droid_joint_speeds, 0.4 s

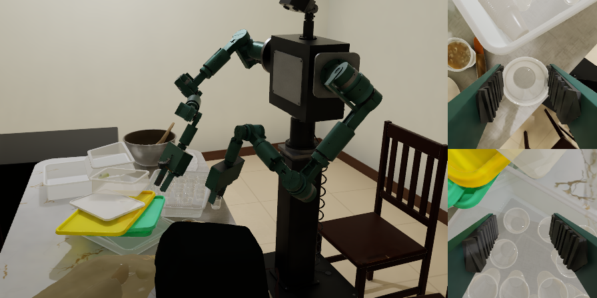R joints -36 90 24 -61 18 73 64, 534 -48 101, 54 9 -83, 15 -99 -1, 54. L joints 49 81 -30 -97 -33 88 -24, 364 112 91, 20 -30 -93, -83 -56 1, 41. Camera 902 1676 888, -32 -88 -34, -94 34 0

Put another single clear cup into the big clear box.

[0.08, -0.69, -0.12, -1.03, 0.53, 0.16, -0.32, 0.27, -0.17, 0.43, -0.09, 0.10, 0.23, 0.43, -0.52, 0.52]
